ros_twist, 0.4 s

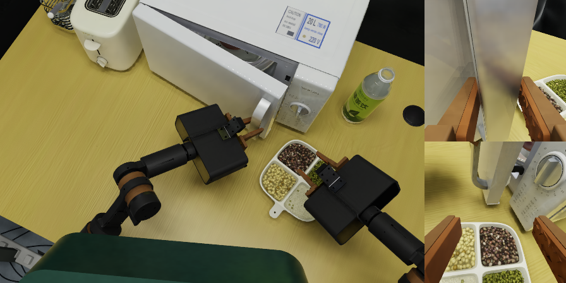R 341 -203 152, 68 52 -51, 70 -67 25, 43. L 419 -83 145, 51 -82 -26, -85 -53 0, 21. Camera 123 -21 886, 32 3 -95, 9 -100 0

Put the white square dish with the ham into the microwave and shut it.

right_twist: {linear: {x: 0.000, y: 0.000, z: 0.000}, angular: {x: 0.00, y: 0.00, z: 0.00}}
right_gripper: {position: 0.043}
left_twist: {linear: {x: 0.086, y: -0.054, z: -0.003}, angular: {x: 0.01, y: -0.01, z: 0.32}}
left_gripper: {position: 0.018}
